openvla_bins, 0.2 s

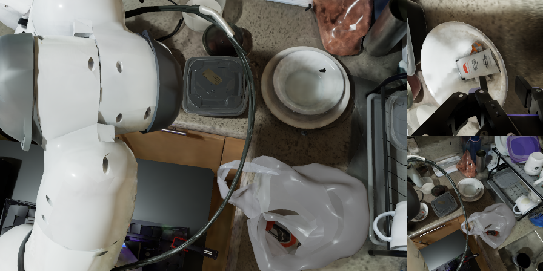R -213 -183 1067, 52 25 82, -85 13 50, 40. Camera 1036, 0 -28 -96

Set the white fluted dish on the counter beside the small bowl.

127 127 126 128 128 128 116
